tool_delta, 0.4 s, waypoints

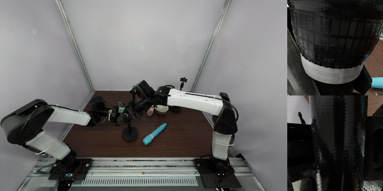R -96 422 350, -77 64 -7, 59 65 -49, 34. L -82 446 380, 99 0 -15, -10 80 -59, 91. Camera 670, 1 62 79, 100 -2 0

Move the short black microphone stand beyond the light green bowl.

R498499504500501500466 L500505501499499499466
